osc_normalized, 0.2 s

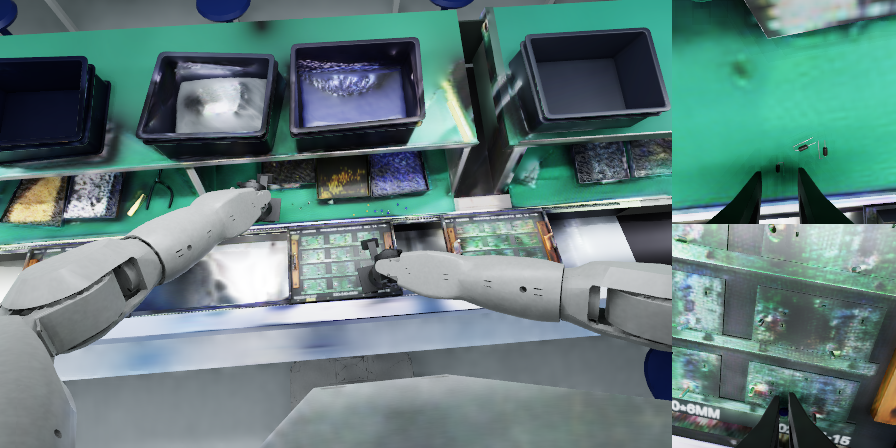R 363 -65 17, 7 9 -99, 15 -99 -8, 6. L 595 225 22, 21 0 -98, -15 -99 -3, 23. Base. Head -6 68. Camera 166 53 944, 38 -3 -92, -9 -100 0

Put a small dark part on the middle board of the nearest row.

[0.008, 0.003, 0.000, 0.000, 0.000, 0.000, 1.00, 0.004, 0.007, -0.012, 0.003, 0.005, 0.001, 0.47, 0.000, 0.000, 0.000, 0.000, 0.000]
